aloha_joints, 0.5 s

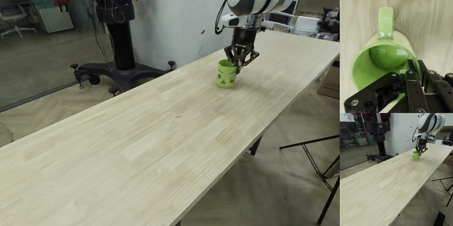R joints -29 46 0 -95 2 142 -123, 591 -328 76, 1 1 -100, -100 -5 -1, 7. Camera 286 338 413, 57 -54 -62, -70 -71 -4
[-0.510, 0.810, -0.003, -1.659, 0.031, 2.470, -2.147, 0.08]

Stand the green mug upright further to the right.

[-0.504, 0.819, -0.017, -1.652, 0.025, 2.464, -2.150, 0.00]
